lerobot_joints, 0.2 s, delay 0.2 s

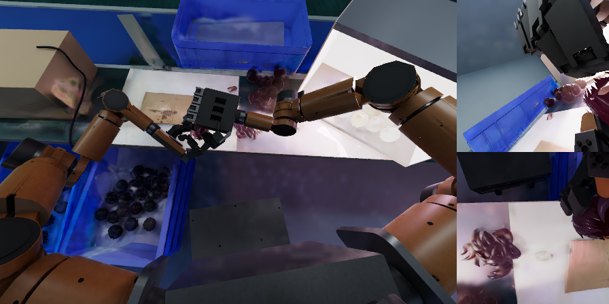R joints -5 85 136 58 -65 -51 -12, 532 124 132, 6 22 -97, -82 -54 -17, 23, tips -95 -80 142, -94 -110 143, -60 -115 141, -37 -90 42, -18 -109 36. L joints -133 -58 -64 64 -110 -102 16, 558 120 86, 67 -74 -4, -73 -67 14, 44, tips -94 72 150, -111 132 146, -79 141 146, -36 90 43, -18 109 35. Torso joints 361. Base. Head 20 45. Camera 186 69 742, 37 -6 -93, -14 -99 1
{"right_j1.pos": -4.6, "right_j2.pos": 85.1, "right_j3.pos": 135.7, "right_j4.pos": 58.2, "right_j5.pos": -64.8, "right_j6.pos": -51.4, "right_j7.pos": -11.9, "right_grip.pos": 15, "right_thumb_x.pos": -95.2, "right_thumb_y.pos": -80.3, "right_thumb_z.pos": 142.4, "right_index_x.pos": -93.9, "right_index_y.pos": -109.7, "right_index_z.pos": 142.9, "right_middle_x.pos": -60.5, "right_middle_y.pos": -114.7, "right_middle_z.pos": 140.9, "right_ring_x.pos": -37.4, "right_ring_y.pos": -90.4, "right_ring_z.pos": 42.4, "right_little_x.pos": -18.5, "right_little_y.pos": -108.9, "right_little_z.pos": 35.6, "left_j1.pos": -133.4, "left_j2.pos": -57.6, "left_j3.pos": -64.5, "left_j4.pos": 64.0, "left_j5.pos": -110.5, "left_j6.pos": -101.6, "left_j7.pos": 16.2, "left_grip.pos": 29, "left_thumb_x.pos": -94.2, "left_thumb_y.pos": 72.2, "left_thumb_z.pos": 150.5, "left_index_x.pos": -110.8, "left_index_y.pos": 132.2, "left_index_z.pos": 146.4, "left_middle_x.pos": -78.6, "left_middle_y.pos": 140.9, "left_middle_z.pos": 146.2, "left_ring_x.pos": -36.3, "left_ring_y.pos": 90.0, "left_ring_z.pos": 43.4, "left_little_x.pos": -18.4, "left_little_y.pos": 109.1, "left_little_z.pos": 34.8, "t1.pos": 360.5, "forward.pos": 0.0, "left.pos": 0.0, "turn_left.pos": 0.0, "pan.pos": 19.9, "tilt.pos": 45.0}

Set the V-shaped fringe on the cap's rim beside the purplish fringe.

{"right_j1.pos": -5.1, "right_j2.pos": 85.3, "right_j3.pos": 135.6, "right_j4.pos": 57.7, "right_j5.pos": -65.0, "right_j6.pos": -51.6, "right_j7.pos": -11.8, "right_grip.pos": 14, "right_thumb_x.pos": -95.0, "right_thumb_y.pos": -80.2, "right_thumb_z.pos": 142.4, "right_index_x.pos": -94.0, "right_index_y.pos": -109.9, "right_index_z.pos": 142.9, "right_middle_x.pos": -60.4, "right_middle_y.pos": -114.6, "right_middle_z.pos": 140.9, "right_ring_x.pos": -37.5, "right_ring_y.pos": -90.5, "right_ring_z.pos": 42.2, "right_little_x.pos": -18.7, "right_little_y.pos": -109.1, "right_little_z.pos": 35.4, "left_j1.pos": -133.4, "left_j2.pos": -57.6, "left_j3.pos": -64.5, "left_j4.pos": 64.0, "left_j5.pos": -110.5, "left_j6.pos": -101.6, "left_j7.pos": 16.2, "left_grip.pos": 28, "left_thumb_x.pos": -94.1, "left_thumb_y.pos": 72.2, "left_thumb_z.pos": 150.5, "left_index_x.pos": -110.6, "left_index_y.pos": 132.0, "left_index_z.pos": 146.5, "left_middle_x.pos": -78.6, "left_middle_y.pos": 140.8, "left_middle_z.pos": 145.8, "left_ring_x.pos": -36.5, "left_ring_y.pos": 90.2, "left_ring_z.pos": 43.1, "left_little_x.pos": -18.7, "left_little_y.pos": 109.4, "left_little_z.pos": 34.2, "t1.pos": 360.5, "forward.pos": 0.0, "left.pos": 0.0, "turn_left.pos": 0.0, "pan.pos": 19.9, "tilt.pos": 44.9}
